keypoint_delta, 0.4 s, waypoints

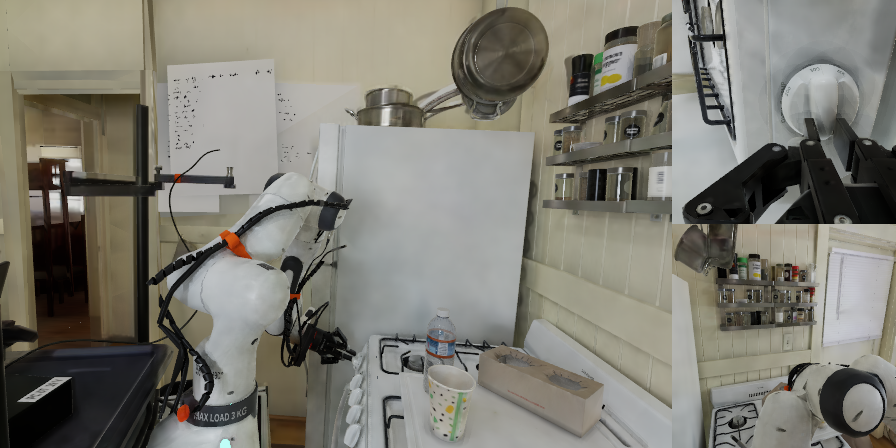R 77 537 1068, 93 36 -5, -36 93 5, 17. Camera 488, 0 9 100, 100 -5 0

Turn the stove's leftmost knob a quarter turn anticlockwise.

R503502489511471494493523491
